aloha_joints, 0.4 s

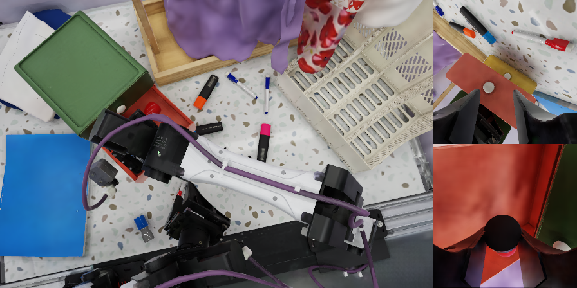R joints 58 124 112 -43 5 -71, 335 135 133, 37 43 -82, 68 47 56, 39. L joints -81 78 50 -40 -36 64, 165 59 129, 63 -21 -75, -47 67 -58, 43. Camera 147 -4 758, 18 -3 -98, -21 -98 0
[-1.419, 1.356, 0.870, -0.698, -0.634, 1.109, 0.50, 1.005, 2.168, 1.951, -0.747, 0.094, -1.246, 0.45]

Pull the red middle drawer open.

[-1.419, 1.356, 0.870, -0.698, -0.634, 1.109, 0.50, 1.007, 2.181, 1.966, -0.763, 0.092, -1.243, 0.00]
